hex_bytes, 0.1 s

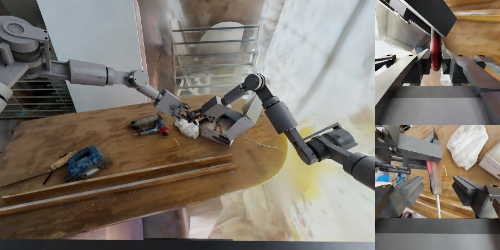R 37 589 589, -57 79 21, 81 52 25, 56. L 9 586 628, 67 72 16, -62 67 -40, 17. Base. Camera 826, 0 72 70, 100 0 0

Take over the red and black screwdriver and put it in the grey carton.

8027FC7FD8038087FA366800800800800800800FFF800800800
